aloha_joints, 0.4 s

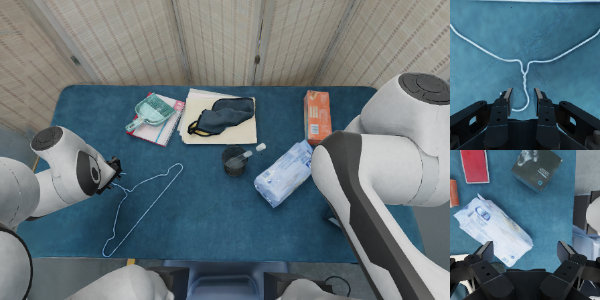R joints -1 -40 0 -154 0 111 45, 322 -256 292, -4 1 -100, -100 3 4, 85. L joints 34 -4 -10 -161 -3 157 103, 342 401 77, 0 0 -100, -85 53 0, 28. Camera 119 -10 873, 41 3 -91, 5 -100 -2
[0.592, -0.065, -0.183, -2.809, -0.047, 2.748, 1.798, 0.33, -0.018, -0.704, -0.007, -2.690, 0.000, 1.946, 0.790, 1.00]

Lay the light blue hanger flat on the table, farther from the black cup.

[0.601, 0.061, -0.178, -2.805, 0.020, 2.864, 1.751, 0.33, -0.018, -0.704, -0.007, -2.690, 0.000, 1.946, 0.790, 1.00]
